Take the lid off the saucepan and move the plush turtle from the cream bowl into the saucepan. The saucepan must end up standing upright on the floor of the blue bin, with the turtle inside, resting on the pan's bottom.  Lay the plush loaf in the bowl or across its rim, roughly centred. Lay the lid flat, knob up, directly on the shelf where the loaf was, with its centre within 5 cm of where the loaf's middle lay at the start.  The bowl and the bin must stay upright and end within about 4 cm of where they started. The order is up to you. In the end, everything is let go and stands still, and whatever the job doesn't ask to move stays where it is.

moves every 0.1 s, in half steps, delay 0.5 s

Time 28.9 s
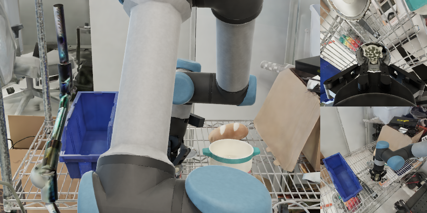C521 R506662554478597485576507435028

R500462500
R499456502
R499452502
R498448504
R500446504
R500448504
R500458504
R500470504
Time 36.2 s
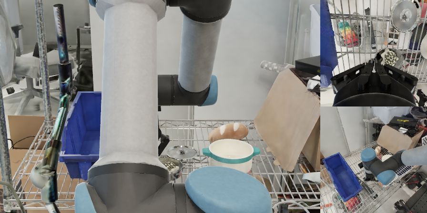C521 R498659557508600500600492501005

R499438506
R499438506
R499438506
R500438504
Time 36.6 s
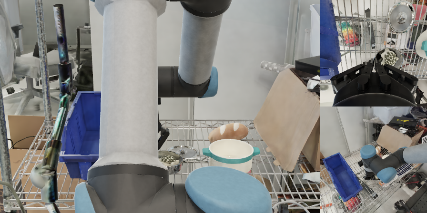C521 R498654557508600499600492501005

R500438504
R500438504
R500438504
R499438506
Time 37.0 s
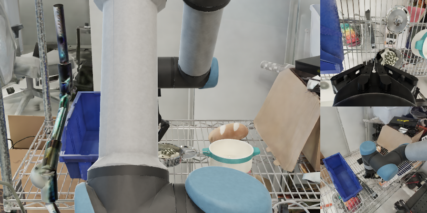C521 R498648557508600499600492501005

R499438506
R499438506
R500450504
R500462504
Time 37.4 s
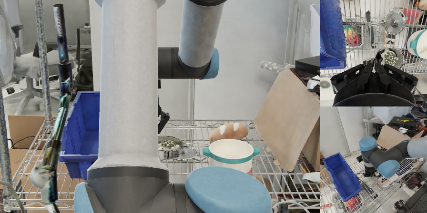C521 R498642557508600499600492501005

R500472504
R500480504
R500484504
R500486504
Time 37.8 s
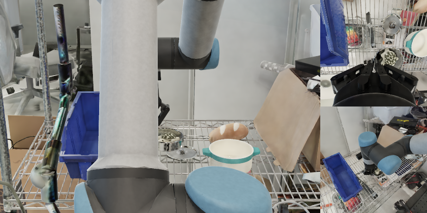C521 R498637557508600499600492501005

R500490504
R499494502
hold
hold
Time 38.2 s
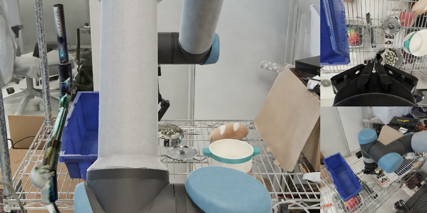C521 R498634557508600499600492501005

hold
R501504498
R501504498
R500504500
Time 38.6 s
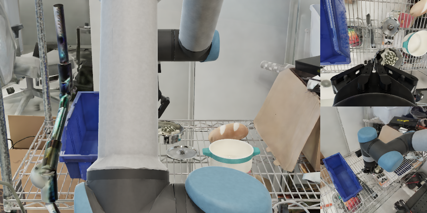C521 R498632558508600500600492501005

R500504500
R501504498
R501504498
R497504501500498500495
R493500506500492500495
R483496512499480502495
R472490523499468502495
R461482533499452502495
R448476542499440502495
R437470548499428502495
R425466554500418500495
R417462557502410501495
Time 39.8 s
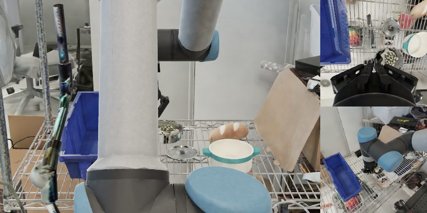C521 R497632558508600501600492504005

R409460560502402501495
R403458559502398501495
R399456558502396501495
R398454555503394499495
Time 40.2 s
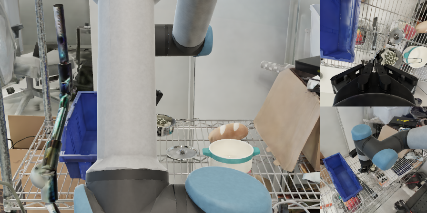C521 R491629564507600502595492531005

R398454551503396499495
R401456545503400497495
R403458540503404497495
R410462534503412497495
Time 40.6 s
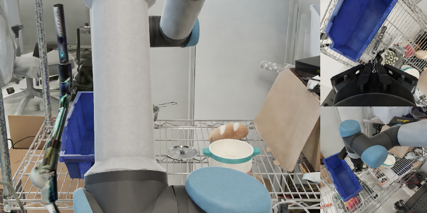C521 R482624570506600506579492561005

R417464528503420497495
R428470524503432497495
R441476519503444499495
R455482513501460498495
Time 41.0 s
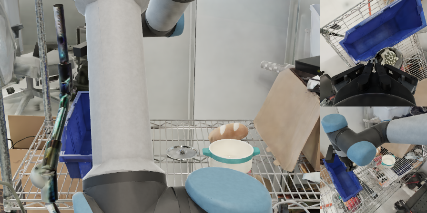C521 R470619576503600509546491588005

R470490508500474500495
R480494504500486500495
R488498501500492500495
R493500501
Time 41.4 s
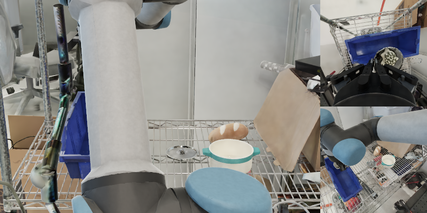C521 R460614580501599511514489598005

R496500500
hold
hold
hold
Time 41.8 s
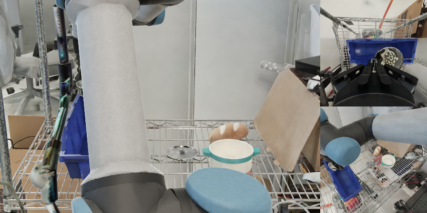C521 R456613581500599512501488599005

hold
hold
hold
hold
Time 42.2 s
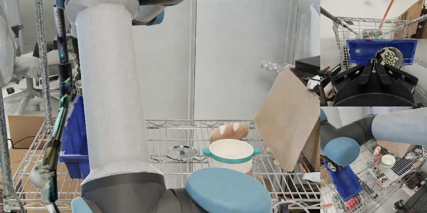C521 R456613581500599512499488599005

R500512500
R500524500
R498534499
R498542499
R498548499
R498548499
R498550499
R499552497
R499550497
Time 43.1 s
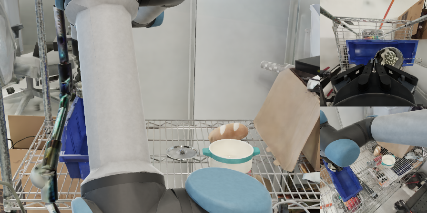C521 R456615582500599512499488599005

R499552497
R499552497
R501552498
R501546498
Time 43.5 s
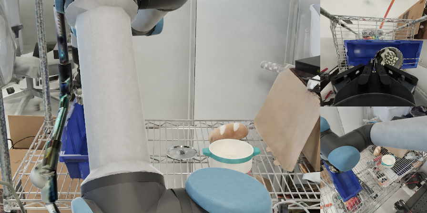C521 R455620582500599512499488599005

R501546498
R501546498
R501550498
R501544498
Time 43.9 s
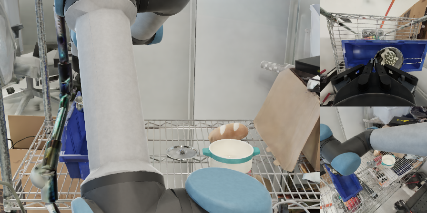C521 R455626582500599512499488599005

R501546498
R501548498
R501550498
R501546498
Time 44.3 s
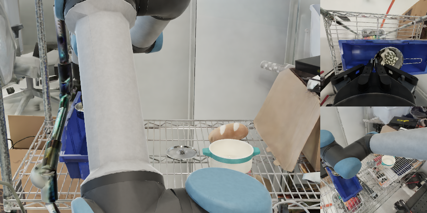C521 R455631582500599512499488599005

R501546498
R501546498
R501550498
R501544498
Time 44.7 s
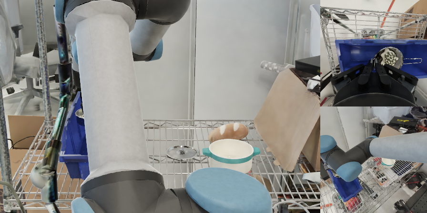C521 R455636582500599512499488599005

R501546498
R501548498
R501550498
R501546498
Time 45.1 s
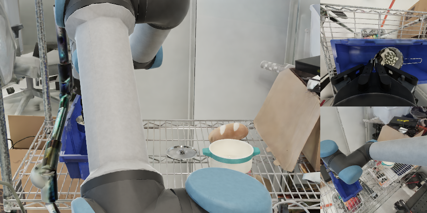C521 R455642582500599512499488599005

R501546498
R502546496
R502548496
R502544496
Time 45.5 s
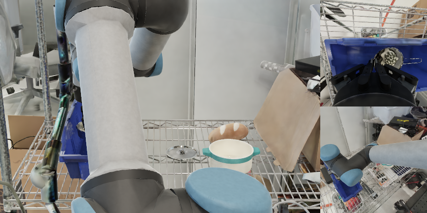C521 R455647582500599512499488599005

R501540498
R501536498
R501532498
R501528498
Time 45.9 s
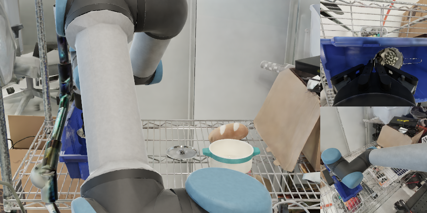C521 R455652582500599512499488599005

R501522498
R501516498
R501510498500500500514
R501506498500500500512
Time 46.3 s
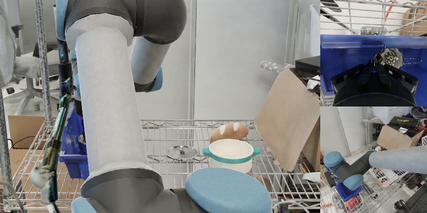C521 R455657582500599512499488599005

R501504498500500500512
R501502498500500500512
hold
hold
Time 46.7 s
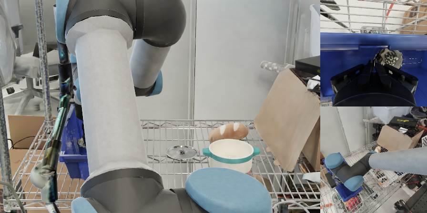C521 R455659582500599512499488599005

hold
hold
hold
hold
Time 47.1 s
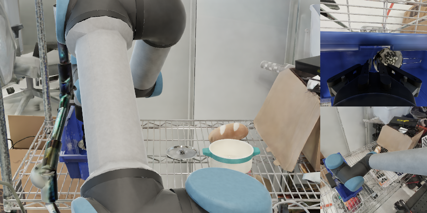C521 R455660581500599512499488599017

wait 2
R500486500
R500474500
R500462500
R499452502
R499448502500500500510
R499444502500500500510
R500442504502500501510
R500442504502500501510
R500442504502500501517
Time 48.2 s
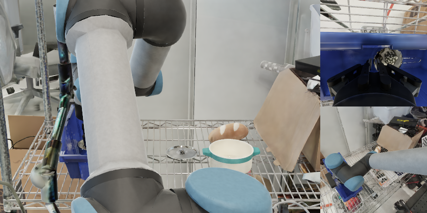C521 R455658581500599511499489599017

R500442504502500501515
R500440504502500501515
R500440504502500501515
R500440504502500501518
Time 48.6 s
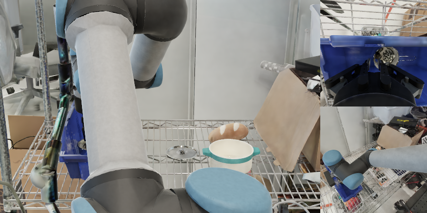C521 R455653581500599511499489599026

R500440504502500501514
R500440504502500501514
R500440504502500501514
R499440506502500501517
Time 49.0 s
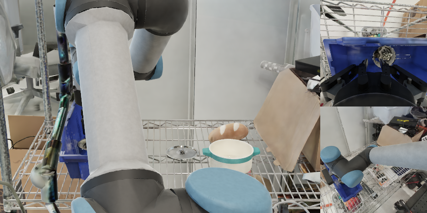C521 R455648581500599511499489599040

R499440506502500501514
R502440505503500499514
R502440505503500499514
R502440505503500499518
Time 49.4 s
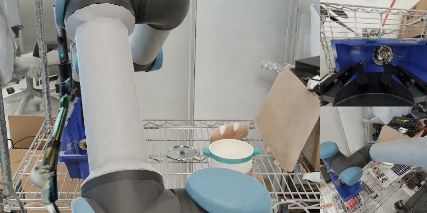C521 R455642581500599511499489599054

R502440505502500501515
R500440504500500500515
R500440504500500500515
R500452504
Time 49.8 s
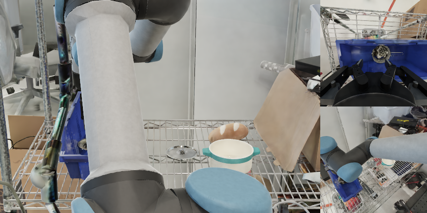C521 R455636581500599511499489599068

R500464504
R500474504
R500482504
R501486503
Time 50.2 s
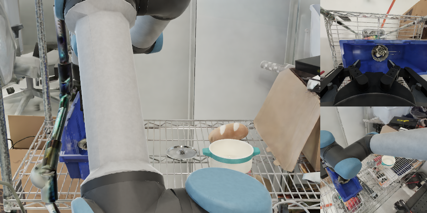C521 R455630581500599511499489599083

R501492503
hold
hold
hold
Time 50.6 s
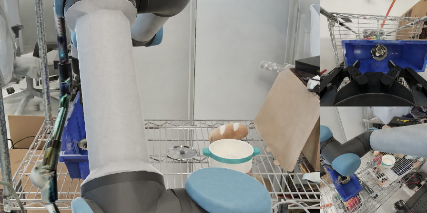C521 R455626581500599511499489599085

R502504501
R502504501
R500504500
R501504498
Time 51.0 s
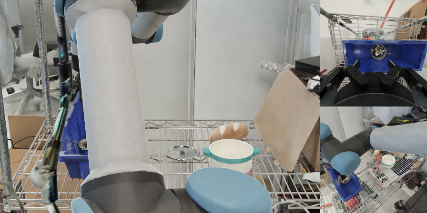C521 R455624581500599511499489599085

R501504498
R501504498
R501504498
R508506506
R535510525501496498500
R574518551499490497500
R623528582500482496500
R676540610500474496500
R725550628498468495500
R689542602497474497500
R720548606497470497500
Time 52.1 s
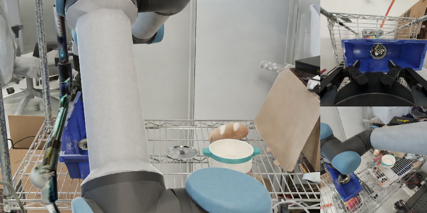C521 R456625582500599512498488599085

R750554603497468497500
R703546580497474497500
R736552580497470497500
R759558573497468497500
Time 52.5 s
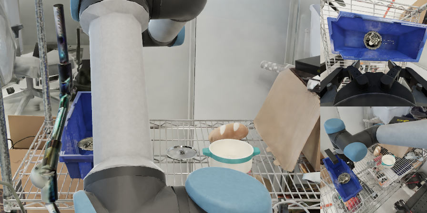C521 R475629594501599512489489599085

R708548554499474497500
R728552548499472497500
R732552536499472497500
R733552528499472497500
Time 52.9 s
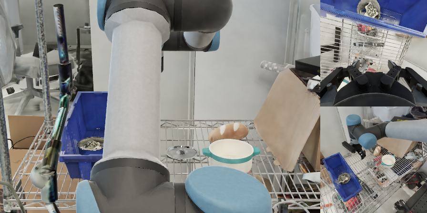C521 R501634606501599511477490597085

R715550520499474497500
R668540512499480497500
R613528507498486499500
R565518503498492499500
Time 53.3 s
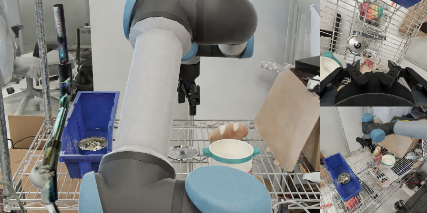C521 R529640613501599510466491593085

R532512501
R515508500
R506506501
R502504501
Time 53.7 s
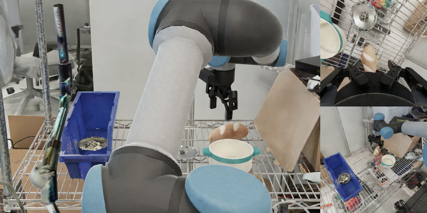C521 R554645616502599510456492589085

hold
hold
hold
hold
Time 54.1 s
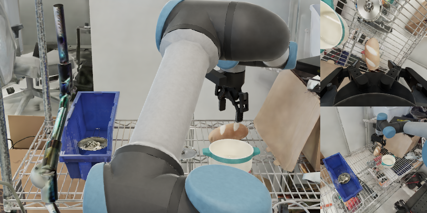C521 R560646617502599510453492588085

hold
hold
R497512497500498500500
R496522494500494500500
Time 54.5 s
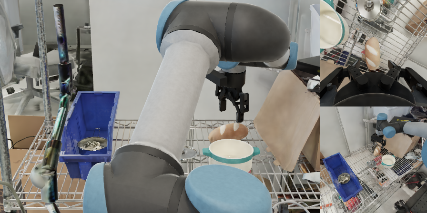C521 R561647617502600509453492588085

R494528493500492500500
R496538494500494500500
R495544496
R497548497
R497540497
R498540499
R498540499
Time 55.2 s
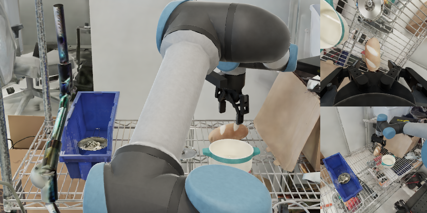C521 R560649616501600510452492587085

R498542499
R498536499
R498532499
R498526499
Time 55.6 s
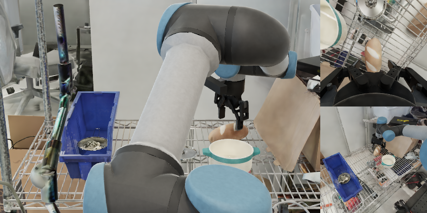C521 R560653616501600510451492587085

R498524499
R499518497
R498512499
R498508499500498500460
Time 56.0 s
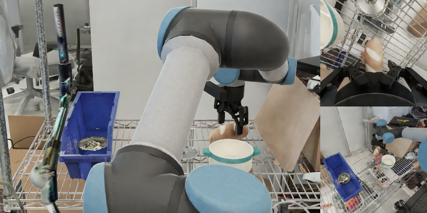C521 R560658616501600510451492587085

R498506499500498500460
R498504499500500500460
hold
R498502499500500500460
